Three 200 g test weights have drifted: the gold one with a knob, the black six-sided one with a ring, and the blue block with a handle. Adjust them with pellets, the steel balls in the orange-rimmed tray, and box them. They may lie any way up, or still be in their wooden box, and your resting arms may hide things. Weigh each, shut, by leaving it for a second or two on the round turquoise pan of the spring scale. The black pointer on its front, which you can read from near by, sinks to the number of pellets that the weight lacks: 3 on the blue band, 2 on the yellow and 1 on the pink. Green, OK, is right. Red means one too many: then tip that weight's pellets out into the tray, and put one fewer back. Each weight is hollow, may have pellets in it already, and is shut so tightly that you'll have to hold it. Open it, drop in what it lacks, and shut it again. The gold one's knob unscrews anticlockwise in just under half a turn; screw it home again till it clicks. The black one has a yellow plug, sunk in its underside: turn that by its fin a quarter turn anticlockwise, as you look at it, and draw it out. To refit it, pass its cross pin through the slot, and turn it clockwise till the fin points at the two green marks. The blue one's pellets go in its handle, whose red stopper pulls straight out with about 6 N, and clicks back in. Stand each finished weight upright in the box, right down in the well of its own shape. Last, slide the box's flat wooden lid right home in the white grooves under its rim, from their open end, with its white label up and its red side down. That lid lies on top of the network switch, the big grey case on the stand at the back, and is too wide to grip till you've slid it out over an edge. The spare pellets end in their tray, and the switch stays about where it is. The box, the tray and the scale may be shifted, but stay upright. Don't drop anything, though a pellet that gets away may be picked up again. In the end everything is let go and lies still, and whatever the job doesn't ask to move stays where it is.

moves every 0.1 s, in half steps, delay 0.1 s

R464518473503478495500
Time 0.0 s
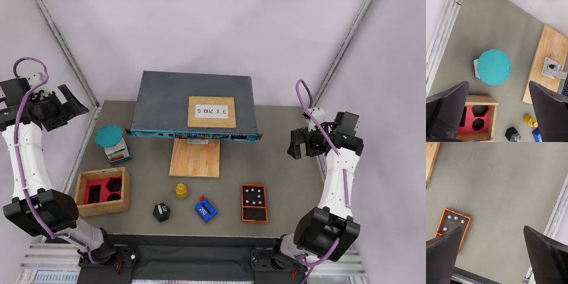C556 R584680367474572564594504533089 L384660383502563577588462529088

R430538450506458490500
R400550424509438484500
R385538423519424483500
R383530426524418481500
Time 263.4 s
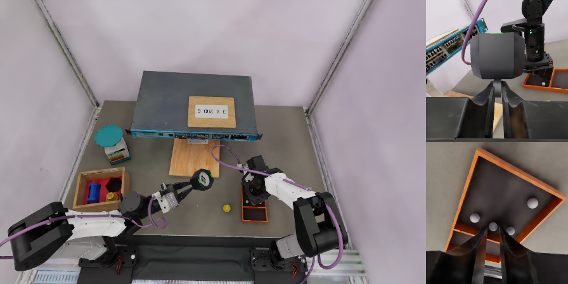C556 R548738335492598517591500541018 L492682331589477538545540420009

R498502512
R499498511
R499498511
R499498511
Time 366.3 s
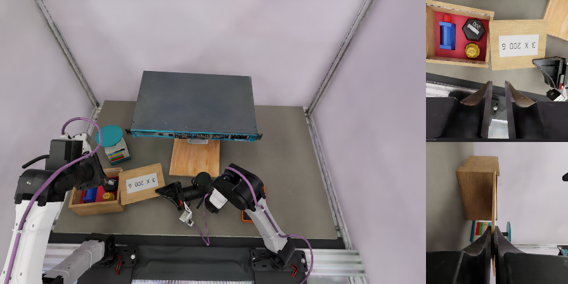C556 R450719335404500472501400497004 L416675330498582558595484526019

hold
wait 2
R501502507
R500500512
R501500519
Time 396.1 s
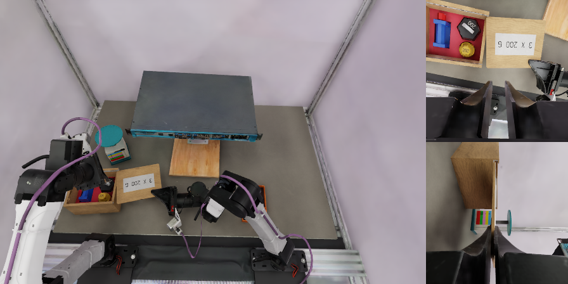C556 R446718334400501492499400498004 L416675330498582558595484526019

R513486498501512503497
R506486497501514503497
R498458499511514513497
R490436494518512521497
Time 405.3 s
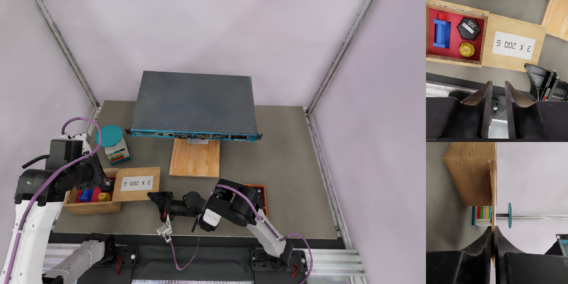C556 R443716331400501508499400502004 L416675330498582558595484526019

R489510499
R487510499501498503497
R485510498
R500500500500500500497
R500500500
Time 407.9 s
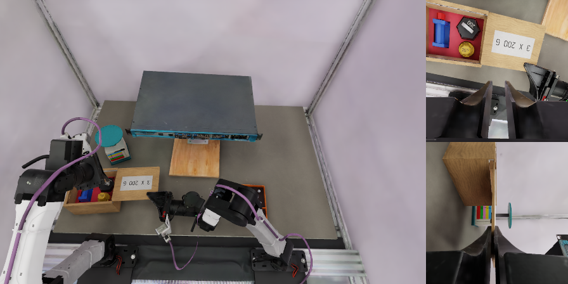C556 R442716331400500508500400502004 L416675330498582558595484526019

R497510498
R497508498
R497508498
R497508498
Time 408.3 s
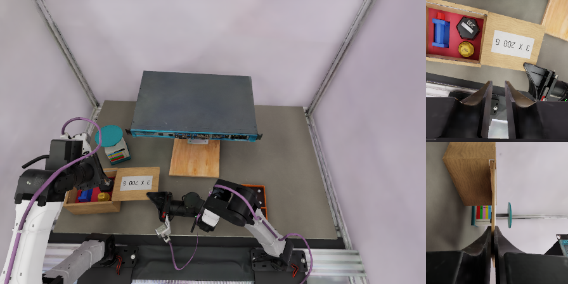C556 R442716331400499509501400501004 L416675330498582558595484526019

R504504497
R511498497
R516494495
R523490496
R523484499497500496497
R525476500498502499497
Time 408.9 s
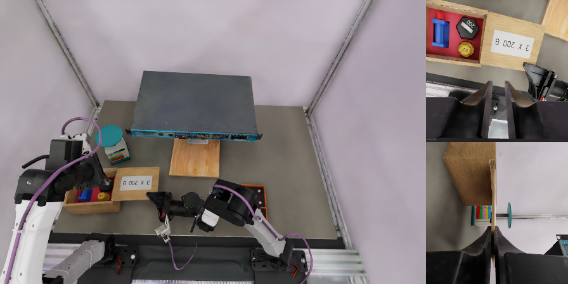C556 R442717331400500509501400501004 L416675330498582558595484526019

R521474500497504501497
R517472503499508502497
R512482502497510501497
R511486501496512500497
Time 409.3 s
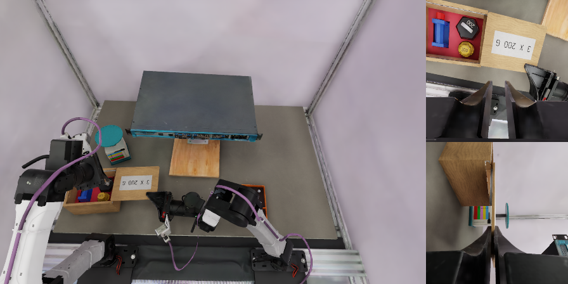C556 R442714330400499508501400501004 L416675330498582558595484526019

R509488505496516500497
R509488509496518500497
R508488511497518501497
R507488513497518501497
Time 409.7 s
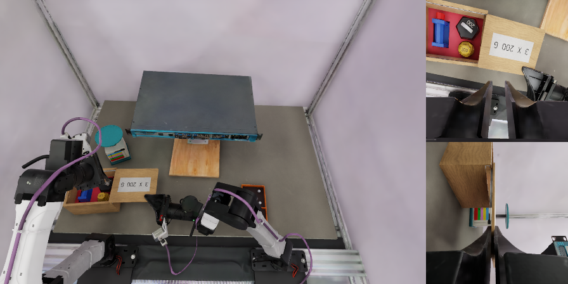C556 R441714328401499511501400501004 L416675330498582558595484526019

R509488517497516501497
R510488519497514501497
R512488520497510501497
R512488520497508501497
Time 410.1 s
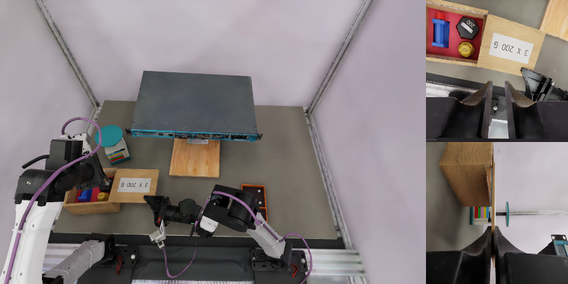C556 R440715328401499515501400501004 L416675330498582558595484526019

R511486517497508501497
R511486517497508501497
R511486517497506501497
R508484514
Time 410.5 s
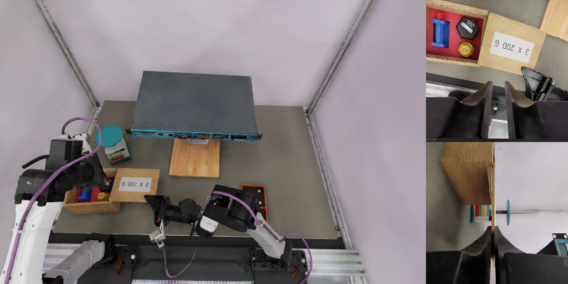C556 R440715328401500517500400501004 L416675330498582558595484526019

R508488507
R507496504
R507506504
R507512504
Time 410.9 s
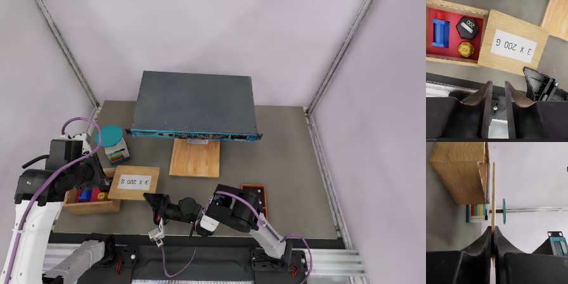C556 R440711329402498518502400501004 L416675330498582558595484526019

R506512501
R505510498
R502508497
R500504496
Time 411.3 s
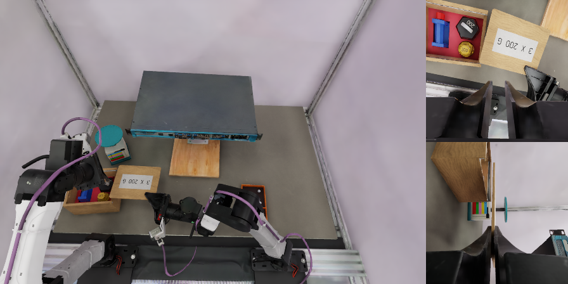C556 R441712330402499518501400502004 L416675330498582558595484526019

R499502497
R499502497
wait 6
R498508499
R498514499
R500518500
R497524501
R499530502
R499532502
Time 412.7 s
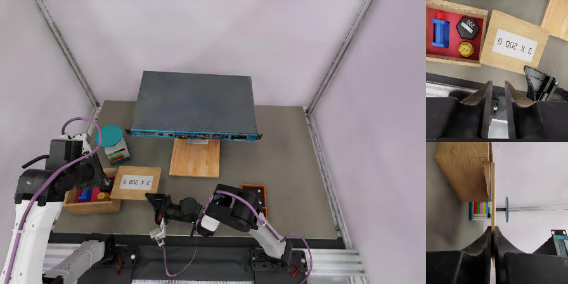C556 R442714330402500518500400502004 L416675330498582558595484526019

R498526503
R498520503503502504497
R495510504
R495510504
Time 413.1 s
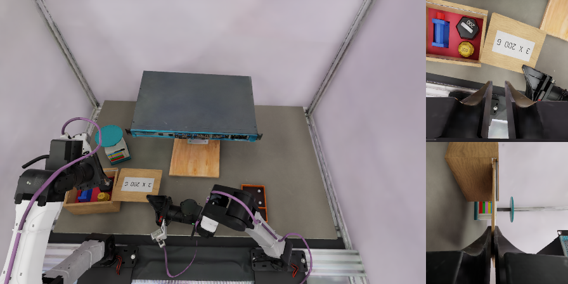C556 R442718329402501518500400503004 L416675330498582558595484526019

R495508504
R494508503
R494508503
R494506503
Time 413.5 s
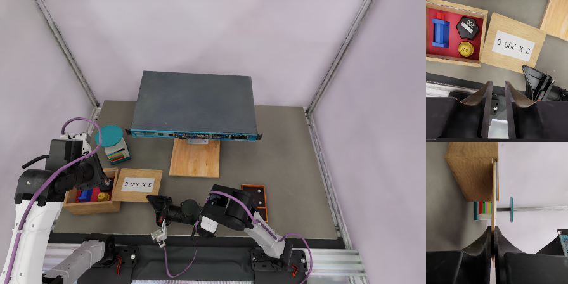C556 R442718329402500518500400502004 L416675330498582558595484526019

R494506503
R494504503
R496504503
R499504502
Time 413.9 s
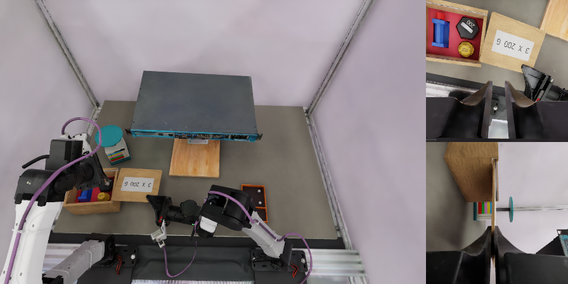C556 R441718330402499518502400502004 L416675330498582558595484526019

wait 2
R499504497
R498504495501498498497
R499504490
R500504491
R500504488499498497497
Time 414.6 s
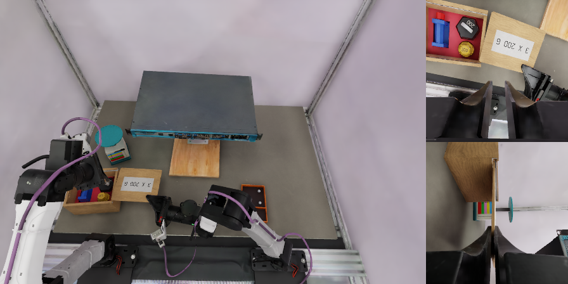C556 R441718330402499518501400501004 L416675330498582558595484526019

R501504487
R501504487
R501504487
R501504487
R502504488
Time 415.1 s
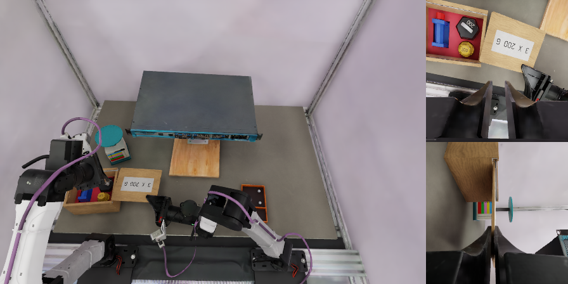C556 R441718329402499519501400501004 L416675330498582558595484526019

R501504489
R501504489
R502504492
R504504493
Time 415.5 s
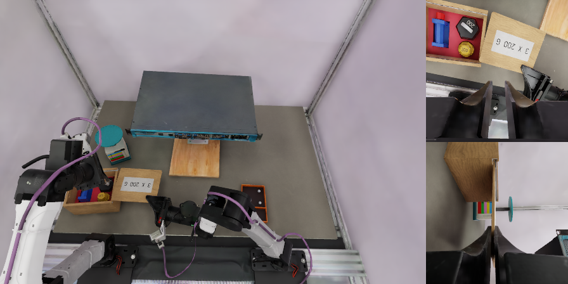C556 R441718329402499519501400501004 L416675330498582558595484526019

R504504493
R503504495
R502504497
R499504497
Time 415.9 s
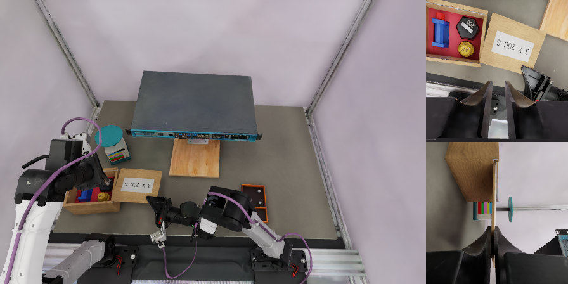C556 R442718329402499519501400501004 L416675330498582558595484526019

R499504497
R499504497
R499504497
R498504499
R498504499
R498504499
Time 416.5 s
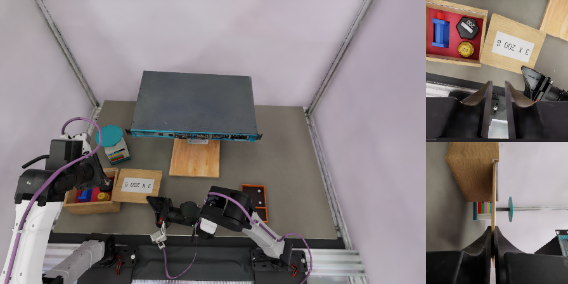C556 R442718328402499519501400501004 L416675330498582558595484526019

R498504499
R498504499
R498504499
R498504499
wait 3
R498502499
hold
R497500496
hold
R497498496500498500497
R497498496
R497498496
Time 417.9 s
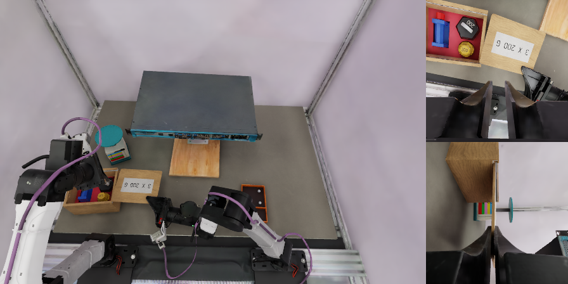C556 R442718328402500518501400501004 L416675330498582558595484526019

R497498498
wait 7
R497498498
R497498496
R497498496
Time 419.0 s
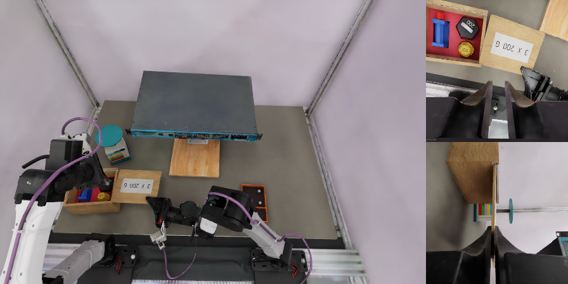C556 R441718328402500517501400501004 L416675330498582558595484526019

R498498495
R498498495
R498498495500498500497
R498498495502500501497
R498498495503500499497
R500498496504500500497
R499498497507500499497
R499498497507500499497
R499498497509500500497
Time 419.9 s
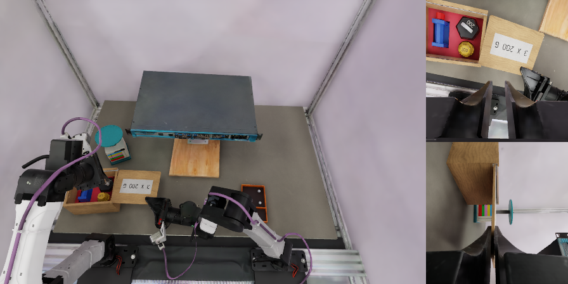C556 R441718327401500517500400501004 L416675330498582558595484526019

R499498497507500499497
R499498497507500499497
hold
hold
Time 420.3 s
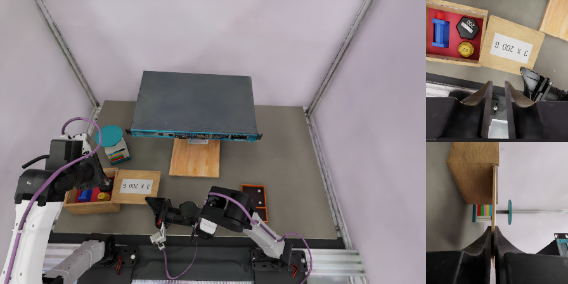C556 R441718327401500517500400499004 L416675330498582558595484526019

hold
hold
hold
hold
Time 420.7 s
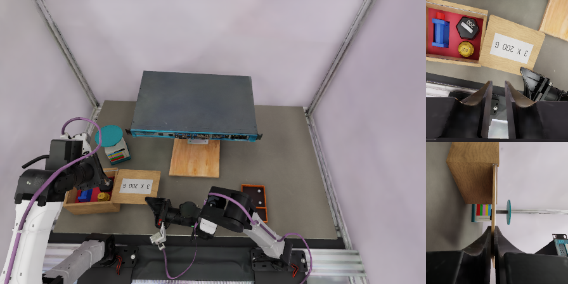C556 R441718327402500517500400498004 L416675330498582558595484526019

R498500499
R496502500
R493502501
R491502500
R488504500501498503497
R488504500
R488506500
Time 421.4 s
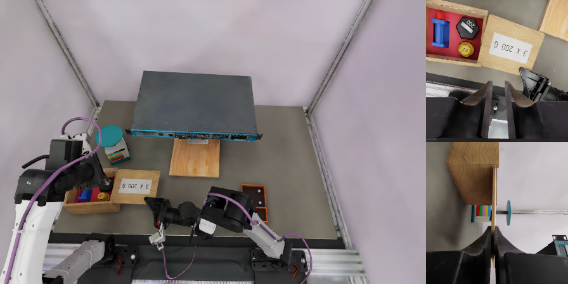C556 R440718327402500517500400497004 L416675330498582558595484526019

R490506501
R490506501
R490506501
R490506501
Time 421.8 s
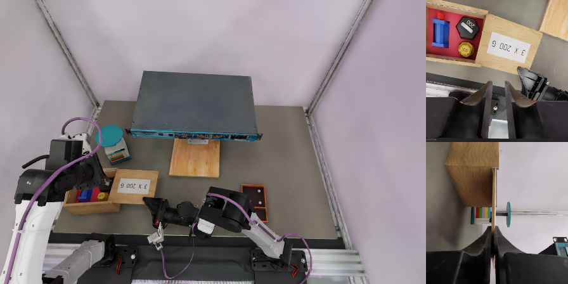C556 R438718327401499517500400497004 L416675330498582558595484526019

R492508502501498503497
R492506502
R494506503
R500500500500500500497
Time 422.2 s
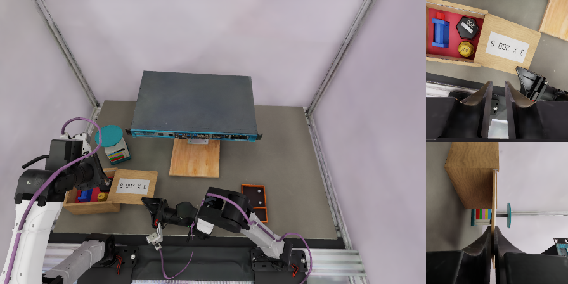C556 R438718327401499516501400498004 L416675330498582558595484526019

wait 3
R501500503500498500497
R499500506500494500497
R500500509500492500497
R499500511500490500497
R499500513500486500497
R499500513500486500497
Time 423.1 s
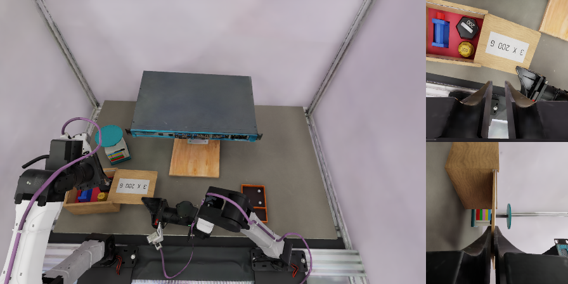C556 R437718327401499515501400498004 L416675330498582558595484526019

R498500515500486500497
R498500515500486500497
R498500515500486500497
R500500516500488500497
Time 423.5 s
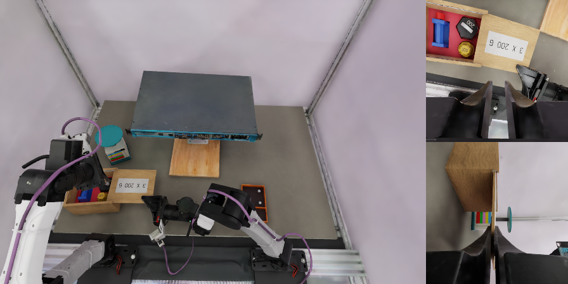C556 R437718329400499509501400499004 L416675330498582558595484526019

R501502514500488500497
R501502514500488500497
R501502514500488500497
R501502514500486500497
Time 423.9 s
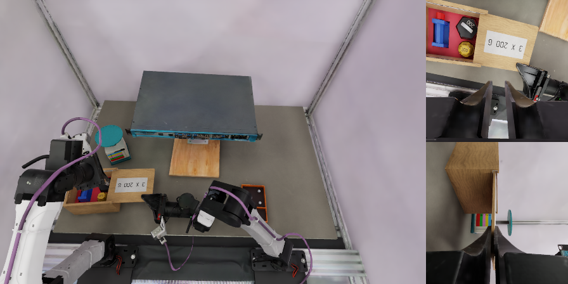C556 R437718330400500505500400499004 L416675330498582558595484526019

R493502512500490500497
R485502510500492500497
R477502505
R473504503
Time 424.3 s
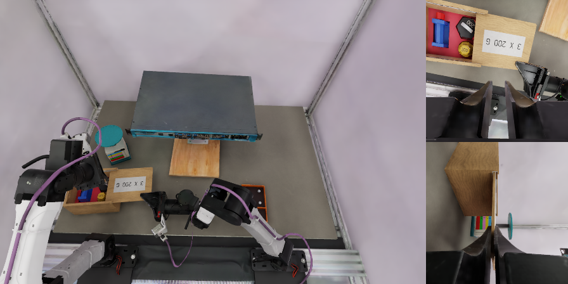C556 R435718331400500501500400499004 L416675330498582558595484526019

R474504502
R476504503
R478504502
R480504503
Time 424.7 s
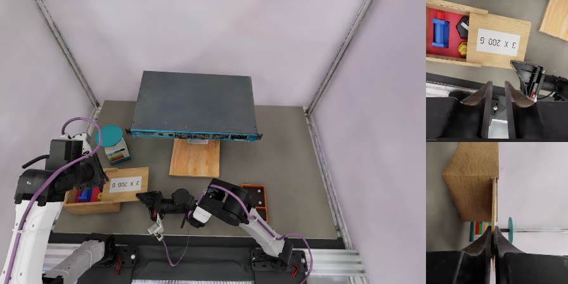C556 R432718330400500499500400499004 L416675330498582558595484526019

R481504501499504502497
R480504503
R485504503
R490504506
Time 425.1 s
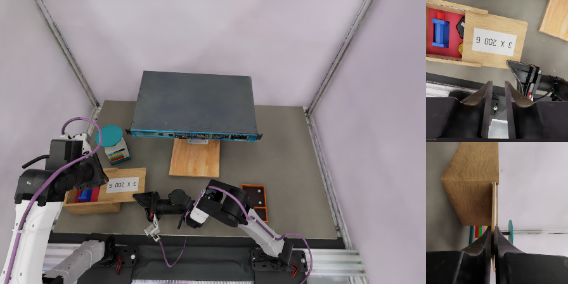C556 R429718330400500499500400499004 L416675330498582558595484526019

R496504507
R498504508
R498504508
R498504508
R499504506
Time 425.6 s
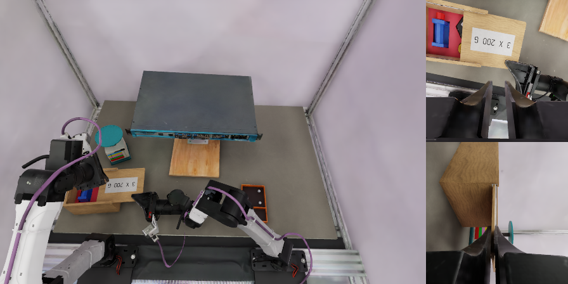C556 R428718330400500499500400499004 L416675330498582558595484526019

R501504507
R503502506
R503502506
R503502506
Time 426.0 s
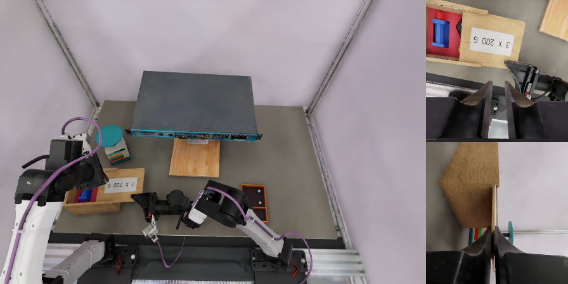C556 R427718330400500499500400499004 L416675330498582558595484526019

R503502506
R503502506
R503502506
R503502506
R503502506
R503502504
R503502504
R503502504
R503502504
R503502504
R503502504
R503502504
R503502504
R503502504
R503502504
R503502504500502500519
R503502504500502500519
R503500504500502500517
R502494501
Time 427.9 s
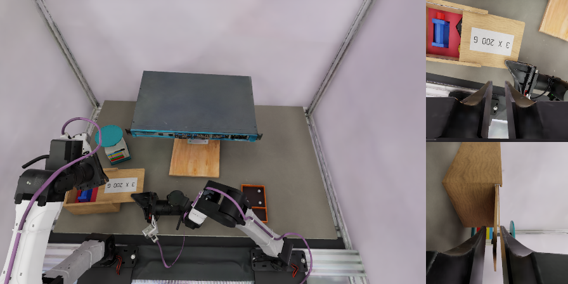C556 R428719330400500500500400499021 L416675330498582558595484526019

R500486500
R500486500
R500486500
R501486487 L516516509498524503487
R501486473 L531532519499550506487
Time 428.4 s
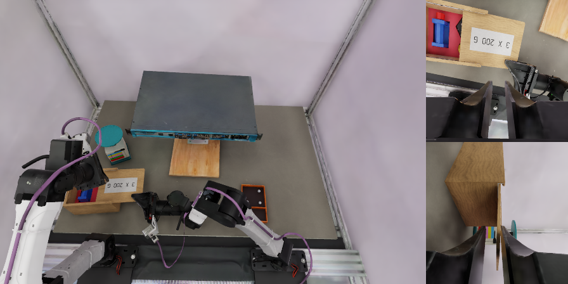C556 R428720330400501500499400500021 L416675330498582558595484526017

R502484451 L546548528498572512491
R501484432 L559558533499588513500
R505476416499498497500 L571560537505594519500
R508468411495502493500 L576562540512594520500
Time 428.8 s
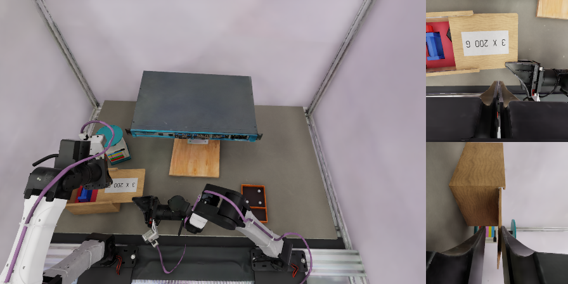C556 R429720325400501503499400499022 L421682332509583554600490499002

R526454407489510487540 L582570541518592526500
R542436411485520482540 L584570542521590528500
R578428433479530484540 L586578552523586533500
R605432455476538485529 L585584561521580537500
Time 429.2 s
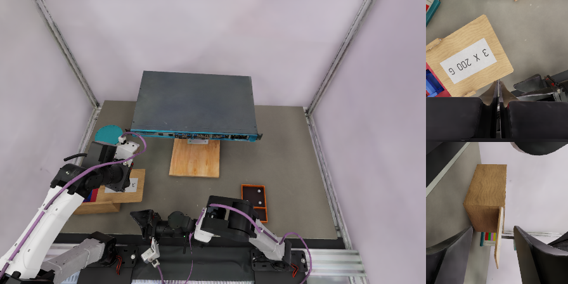C556 R434717309401510504490401504062 L433694336523585548589502454002

R629456494470542488524 L569590570510564540500
R640480523464544487513 L553590573499550543500
R643498547458546486500 L530582565498534536500
R641504555452546483500 L519572549498524529500
